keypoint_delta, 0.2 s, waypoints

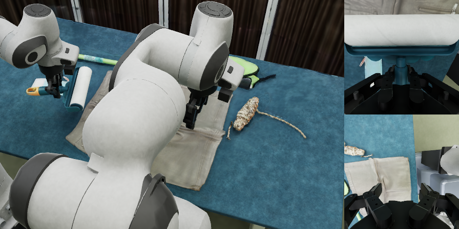R 64 829 658, -6 100 -1, -40 -4 -91, 85. L -377 1007 899, -6 100 2, -6 2 -100, 25. Camera 1131, 0 78 62, 100 0 0

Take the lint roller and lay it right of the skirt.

R476521526480498508479498508 L536492514521498512513501462
